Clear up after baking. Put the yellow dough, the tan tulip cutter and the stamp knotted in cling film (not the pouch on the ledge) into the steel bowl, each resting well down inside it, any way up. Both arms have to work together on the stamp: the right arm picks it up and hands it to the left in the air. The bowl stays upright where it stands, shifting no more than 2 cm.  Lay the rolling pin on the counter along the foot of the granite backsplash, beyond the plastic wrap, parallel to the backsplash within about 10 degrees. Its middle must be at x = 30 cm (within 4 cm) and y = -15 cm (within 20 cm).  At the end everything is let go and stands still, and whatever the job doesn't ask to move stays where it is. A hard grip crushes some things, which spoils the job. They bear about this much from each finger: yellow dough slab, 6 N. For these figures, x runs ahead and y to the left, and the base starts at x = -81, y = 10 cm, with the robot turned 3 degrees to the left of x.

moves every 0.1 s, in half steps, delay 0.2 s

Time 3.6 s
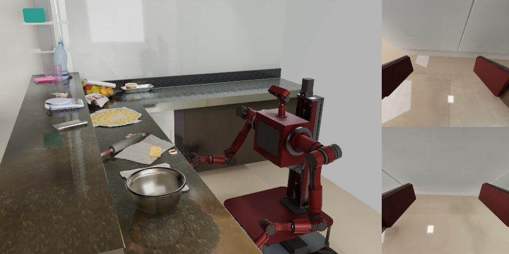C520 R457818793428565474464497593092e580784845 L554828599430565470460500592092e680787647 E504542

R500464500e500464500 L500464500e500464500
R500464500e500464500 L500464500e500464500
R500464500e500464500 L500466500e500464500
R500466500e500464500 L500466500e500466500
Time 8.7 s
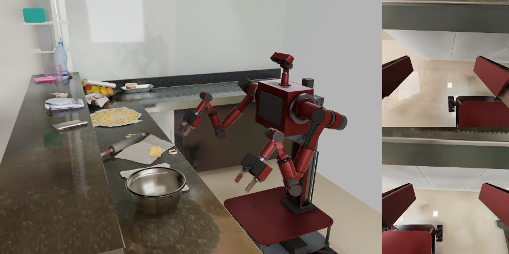C520 R486698791443578476462500592090e545714823 L562698609443579476461501592090e624715631 E504542

R498370499504500491494 L497370501504500493495
R498374499504500493495 L497374501502500492500
R500394500503500495500 L497392501503500495500
R498406499502500496500 L498408499502500496500
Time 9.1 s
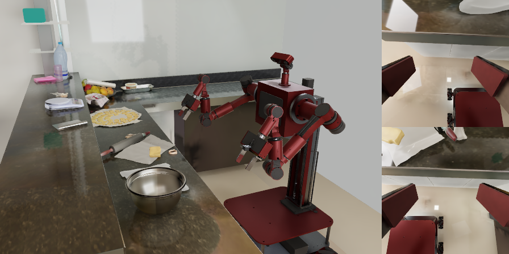C520 R486675790448583478461500592084e526692816 L562675609449583478461501592084e604693627 E504542

R497426501 L498428499
R499440502 L500440500
R500448500 L500448500
R501450498e506450483 L500450500
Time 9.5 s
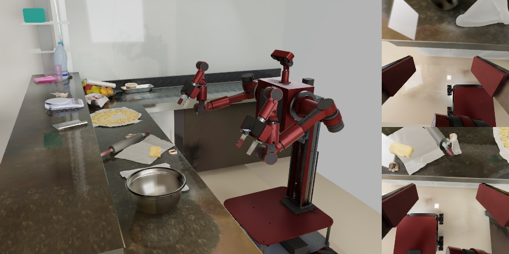C520 R485658791449584480461499592084e519674813 L562659609450584479461501592083e596674626 E504542

R500450500e505450485 L500450500
R500450500 L500450500
R500450500 L500450500
R500450500 L499450502
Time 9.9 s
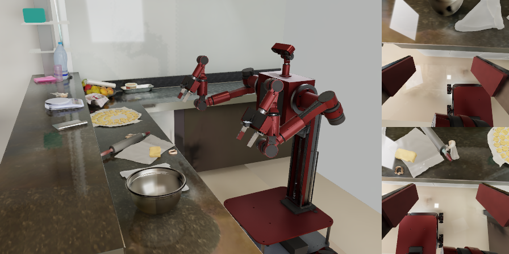C520 R486648791449584479461499592084e520664811 L562649609451584479461500592083e596665626 E504542

R500470500 L500470500
R500490500 L500490500
hold
hold
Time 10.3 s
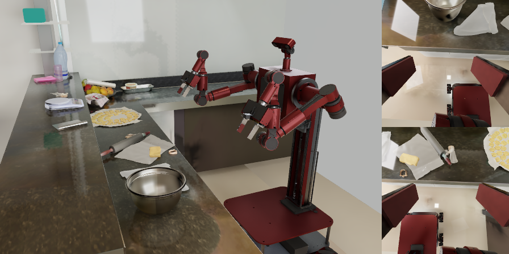C520 R485642791449584479461499592084e519657811 L562642609450584479461500592083e596658626 E504542

hold
B505499500
B510499500
B515498500
B518497500
B519496500
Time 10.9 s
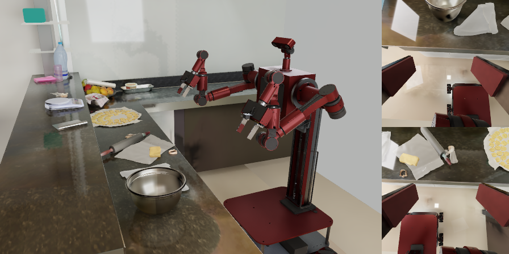C520 R484642790449584479461499592084e518657810 L560642608450584479461500592083e594658625 E504542

B519495500
B519495500
B519495500
B519496500
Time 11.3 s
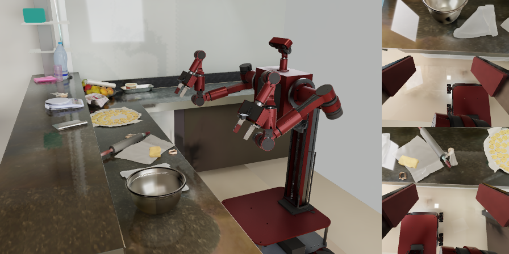C520 R479642789449584479461499592084e513657809 L555642607450584479461500592083e589658624 E504542

B519496500
B519496500
B519495500
B519495500
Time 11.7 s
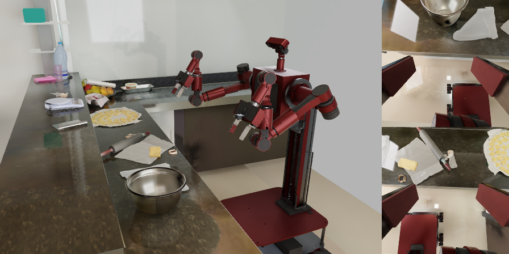C520 R474642788449584479461499592084e508657808 L550642606450584479461500592083e585658623 E504542

B519495500
B519495500
B519496500
B519496500
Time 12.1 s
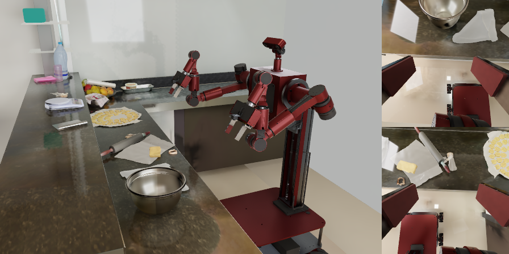C520 R470642787449584479461499592084e504657807 L546642605450584479461500592083e580658622 E504542

B519496500
B519496500
B519495500
B519495500
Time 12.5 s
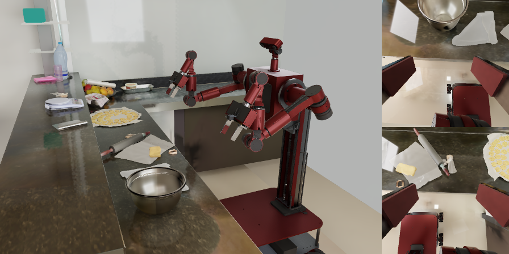C520 R465642786449584479461499592084e500657806 L542642604450584479461500592083e576658621 E504542

B519495500
B519495500
B519496500
B519496500
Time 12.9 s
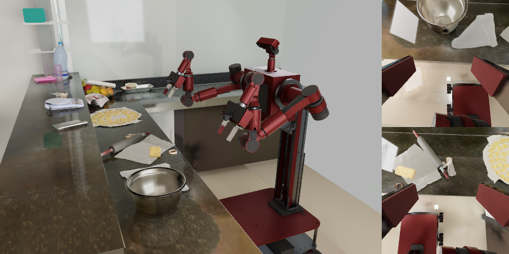C520 R461642785449584479461499592084e495657805 L537642603450584479461500592083e571658620 E504542

B519496500
B519495500
B519495500
B519495500
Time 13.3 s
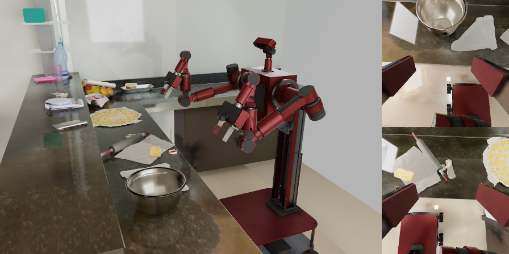C520 R456642784449584479461499592084e490657804 L532642602450584479461500592083e566658619 E504542

B519495500
B519496500
B519496500
B519496500
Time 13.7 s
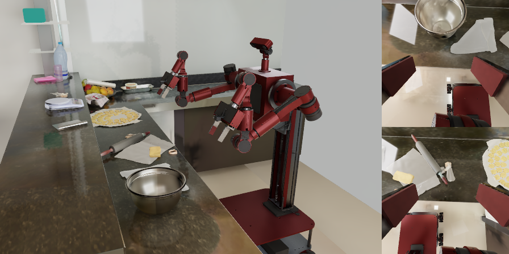C520 R450642783449584479461499592084e485657803 L527642601450584479461500592083e561658618 E504542

B519496500
B519495500
B519495500
B519495500
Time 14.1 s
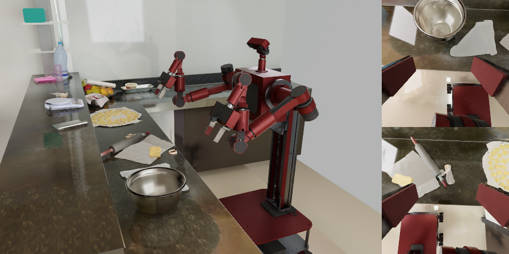C520 R446642782449584479461499592084e481657802 L523642600450584479461500592083e557658617 E504542

B519495500
B519496500
B519496500
B519496500
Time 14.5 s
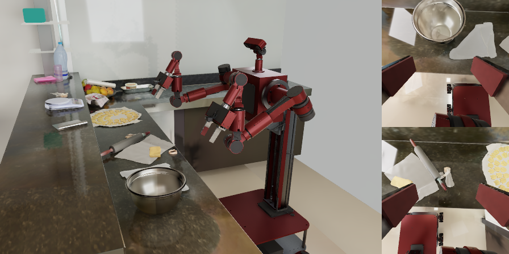C520 R442642781449584479461499592084e476657801 L518642599450584479461500592083e552658616 E504542

B519495500
B519495500
B519495500
B519496500
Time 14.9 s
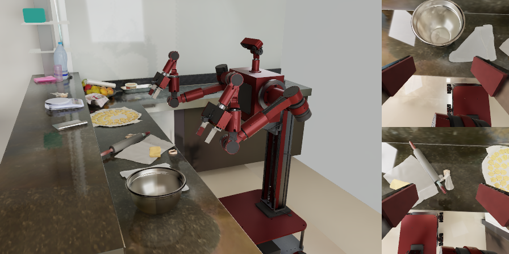C520 R436642780449584479461499592084e471657800 L512642598450584479461500592083e547658615 E504542

B519496500
B519496500
B519495500
B519495500
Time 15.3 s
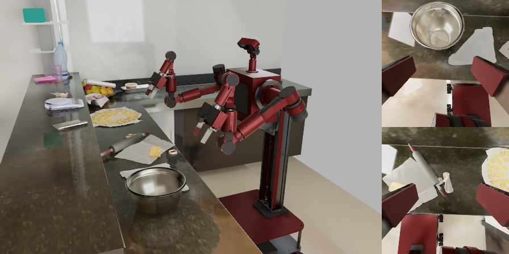C520 R432642779449584479461499592084e466657799 L508642597450584479461500592083e542658614 E504542

B519495500
B519495500
B519496500
B519496499
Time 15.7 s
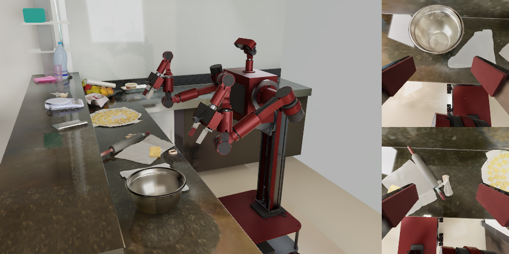C520 R427642778449584479461499592083e461657798 L503642596450584479461500592083e537658613 E504542

B519496500
B519495500
B519495500
B519495500
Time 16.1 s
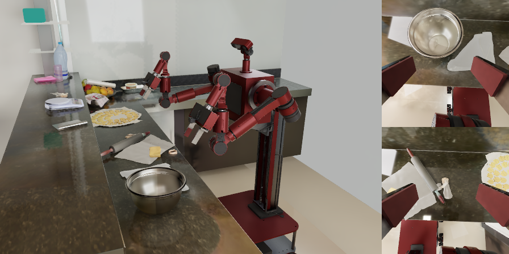C520 R422642777449584479461499592083e456657797 L498642595450584479461500592083e532658612 E504542

B519496500
B519496500
B519496500
B519495500
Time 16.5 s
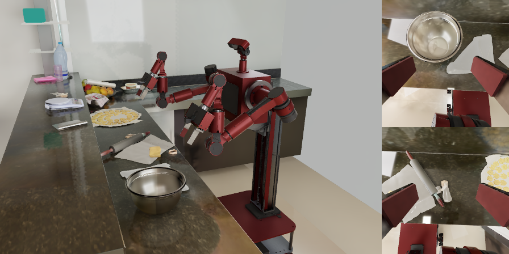C520 R418642776449584479461499592083e452657796 L494642594450584479461500592083e528658611 E504542

B519495500
B519495500
B519496500
B519496500
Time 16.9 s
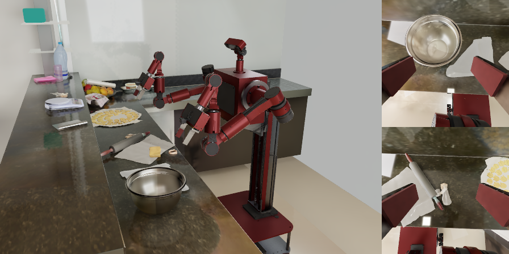C520 R413642775449584479461499592083e447657795 L489642593450584479461500592083e524658610 E504542

B519496500
B519495500
B519495500
B519495500
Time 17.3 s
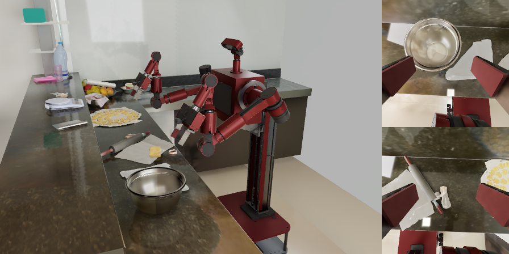C520 R408642774449584479461499592083e442657794 L484642592450584479461500592083e518658609 E504542

B514496500
B509497500
hold
hold
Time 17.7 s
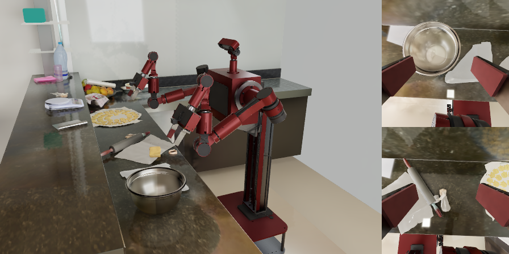C520 R404642773449584479461499592083e439658793 L481642591450584479461500592083e515658609 E504542

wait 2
R500510491502498496500 L496506513499506497500
R500518482505494494500 L490510524496510496500
R499536466512488490500 L481522547494518490500
R497552452516482486500 L476532566491526487500
